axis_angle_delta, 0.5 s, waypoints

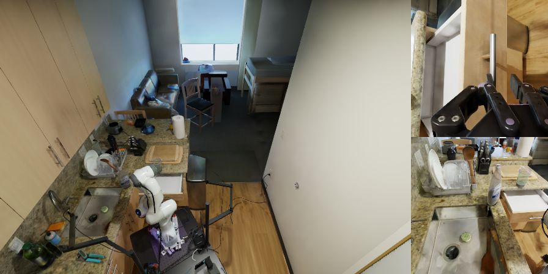R 342 -76 83, 42 -71 -57, -55 30 -78, 32. Camera -889 127 1827, 68 -41 -61, -51 -86 0

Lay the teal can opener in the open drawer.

position: 1.4 15.3 6.5; rotation: -0.20 0.35 0.91 35.7; gripper: 5.2
